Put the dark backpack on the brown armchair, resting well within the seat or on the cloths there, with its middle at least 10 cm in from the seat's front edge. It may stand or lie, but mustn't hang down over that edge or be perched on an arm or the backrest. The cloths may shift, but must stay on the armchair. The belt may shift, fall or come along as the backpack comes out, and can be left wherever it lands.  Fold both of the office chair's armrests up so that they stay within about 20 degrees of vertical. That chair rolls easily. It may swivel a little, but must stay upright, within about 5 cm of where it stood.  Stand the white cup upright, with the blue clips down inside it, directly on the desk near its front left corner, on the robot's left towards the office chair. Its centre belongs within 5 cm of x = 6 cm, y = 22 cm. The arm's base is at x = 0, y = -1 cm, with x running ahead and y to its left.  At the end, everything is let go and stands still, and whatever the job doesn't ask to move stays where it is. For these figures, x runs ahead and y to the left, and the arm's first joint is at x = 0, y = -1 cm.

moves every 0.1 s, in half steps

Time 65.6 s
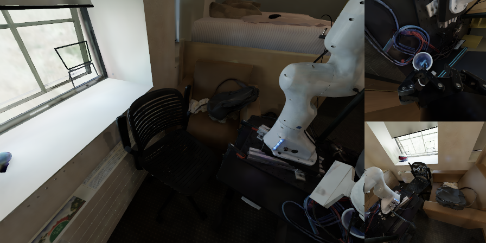C540 R647625291566572520558434548062e620479343

hold
hold
R520524501502500502477
R540546501502500506477
R540548499502500506480
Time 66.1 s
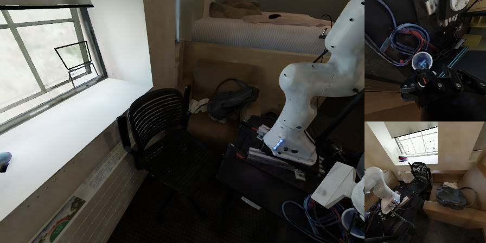C540 R650627291566572520558434547044e621480341

R542556505502500506487
R541558507502500506500
R541560507
R543562509
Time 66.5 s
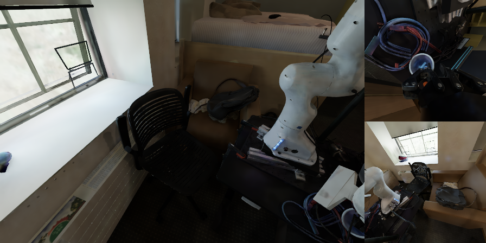C540 R657634293566572521559433545035e622482335

R530550506
R520536501
R508522495498498506465
R501512490496500504465
